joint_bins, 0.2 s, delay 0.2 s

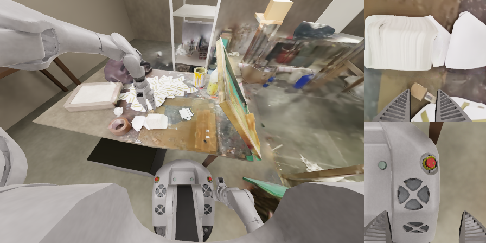R joints -95 0 0 -101 0 -54 0, 42 -229 -330, 4 0 -100, -1 -100 0, 119. L joints -50 36 129 -67 19 -53 -43, 547 244 48, 0 0 -100, -6 100 0, 43. Base. Head 0 55. Camera 52 24 609, 57 -1 -82, -1 -100 1

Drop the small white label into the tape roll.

128 128 128 128 128 128 128 252 128 128 128 128 128 128 128 82 128 128 128 128 128
